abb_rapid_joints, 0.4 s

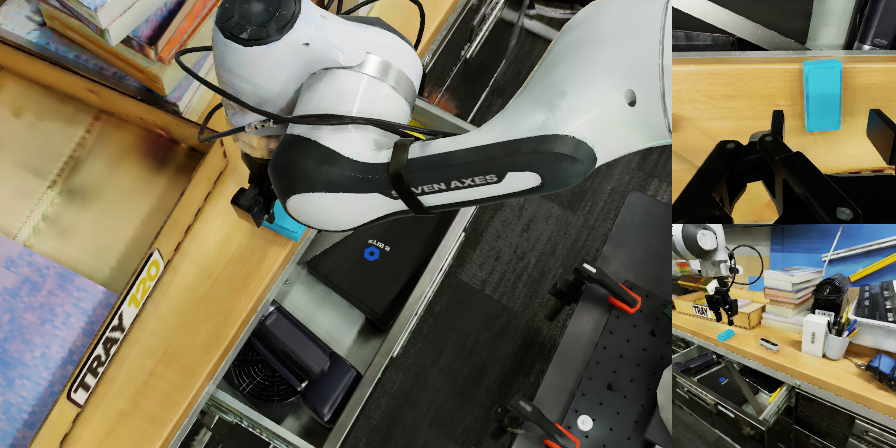R joints -3 9 16 -111 -4 121 14, 584 120 414, 0 0 -100, 0 100 0, 60. Camera 316 446 1300, 20 -34 -92, -86 -51 0
MoveAbsJ [-3.4,9.2,15.9,-111.0,-3.7,120.9,13.5], vmax, fine, tool0;
g_MoveTo 59.8;

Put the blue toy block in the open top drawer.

MoveAbsJ [-3.0,12.0,15.9,-112.8,-4.5,125.3,9.0], vmax, fine, tool0;
g_MoveTo 59.6;
